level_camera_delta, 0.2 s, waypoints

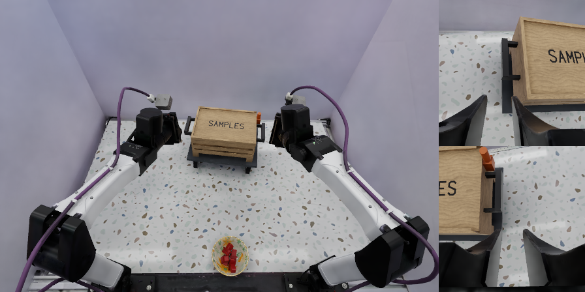R 210 594 525, 4 51 86, 99 9 -10, 27. L -143 612 557, 20 38 90, 98 -16 -15, 29. Camera 871, 2 78 62, 100 -2 0

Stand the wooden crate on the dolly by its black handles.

R502502502498501499501 L501492504502501499499
